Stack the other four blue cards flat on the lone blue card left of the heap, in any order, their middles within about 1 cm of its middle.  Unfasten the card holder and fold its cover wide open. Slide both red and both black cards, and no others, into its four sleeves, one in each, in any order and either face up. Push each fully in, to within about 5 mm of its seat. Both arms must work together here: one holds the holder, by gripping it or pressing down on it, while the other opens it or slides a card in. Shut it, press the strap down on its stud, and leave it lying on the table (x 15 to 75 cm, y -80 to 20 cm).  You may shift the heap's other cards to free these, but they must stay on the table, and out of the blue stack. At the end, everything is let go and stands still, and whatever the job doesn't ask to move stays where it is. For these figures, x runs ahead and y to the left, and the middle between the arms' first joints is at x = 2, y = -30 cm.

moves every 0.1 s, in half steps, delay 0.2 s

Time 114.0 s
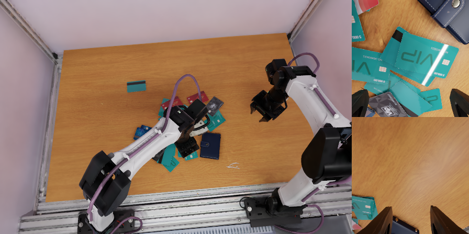C570 R579697317488599488564499423038 L509702293504600500557498418087

L564498483502430504500
L564498483500430504500
L562498483500432504500
L539498487502446504500
L535500489502452504500
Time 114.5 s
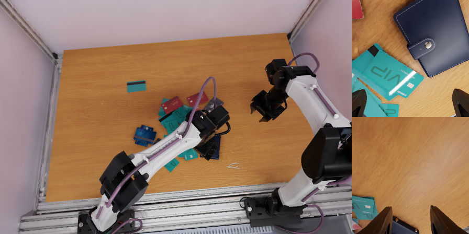C570 R579697317488599488564499423038 L522702289504600500583497444089

L529500488501456506500
L535498493502458504500
L527500492502466504500
L517504491502468504500
L513506493502472504500
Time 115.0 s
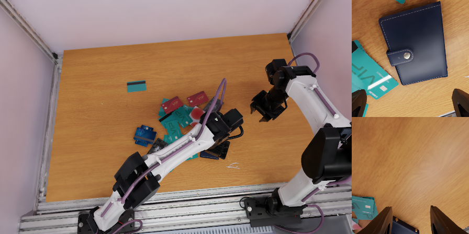C570 R579697317488599488564499423038 L529702288503600499593497462089

L514508495504472502500
L518510496504474502500
L518510496504476502500
L520508498504476502500
L514504499504482502500
